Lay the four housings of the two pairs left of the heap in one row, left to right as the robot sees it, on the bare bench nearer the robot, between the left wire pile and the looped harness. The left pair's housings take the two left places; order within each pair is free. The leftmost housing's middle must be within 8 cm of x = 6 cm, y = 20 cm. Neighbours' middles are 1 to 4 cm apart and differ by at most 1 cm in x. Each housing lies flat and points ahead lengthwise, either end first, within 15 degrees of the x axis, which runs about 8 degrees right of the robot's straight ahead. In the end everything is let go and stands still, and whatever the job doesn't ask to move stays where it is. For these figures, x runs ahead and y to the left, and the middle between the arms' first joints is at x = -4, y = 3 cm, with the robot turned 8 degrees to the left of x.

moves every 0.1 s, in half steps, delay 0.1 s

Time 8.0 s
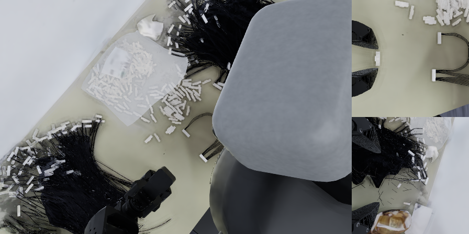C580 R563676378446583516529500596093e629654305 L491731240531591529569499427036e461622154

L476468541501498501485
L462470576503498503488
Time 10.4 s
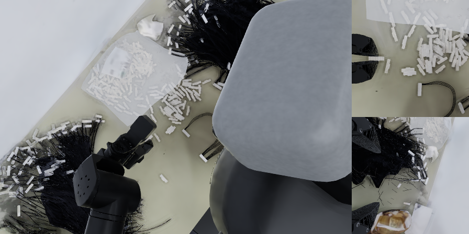C580 R563676378446583516529500596093e629654305 L479734272530591530571500430006e462644174

L499494499
L497486500
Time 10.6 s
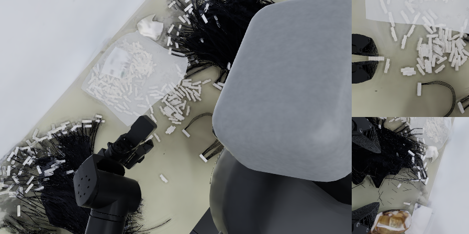C580 R563676378446583516529500596093e629654305 L479733272530591530571500430006e462644174

L500474500
L497468500
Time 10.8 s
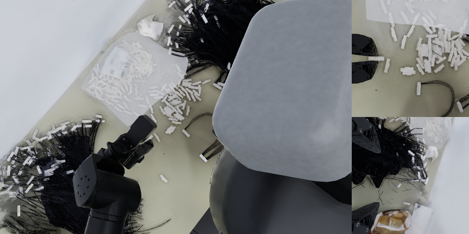C580 R563676378446583516529500596093e629654305 L479732272530591530571499430006e461644174

L497478500
L497492500
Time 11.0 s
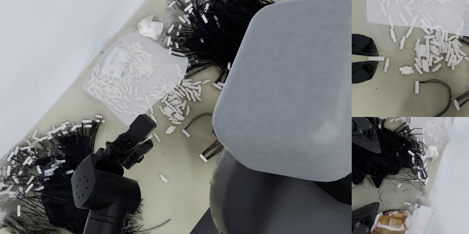C580 R563676378446583516529500596093e629654305 L479729272530591530571500430006e461643174

hold
hold
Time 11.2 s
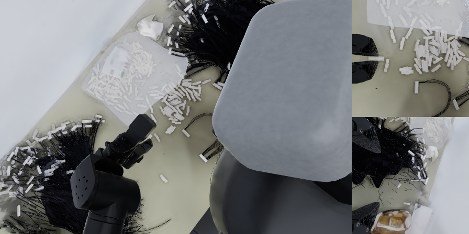C580 R563676378446583516529500596093e629654305 L479729272530591530571500430006e460643174

L504494493500512500494
L507488487500522500494
L513492474500542500494
